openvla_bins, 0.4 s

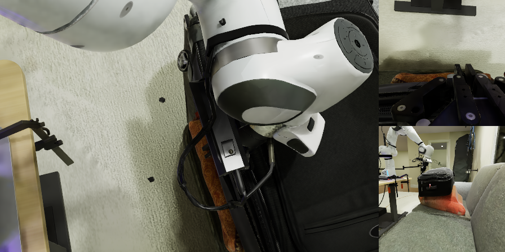R 38 43 735, -43 39 82, -28 -91 29, 10. Camera 1049, 0 -37 -93

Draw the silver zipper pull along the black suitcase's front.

138 159 118 128 128 128 0
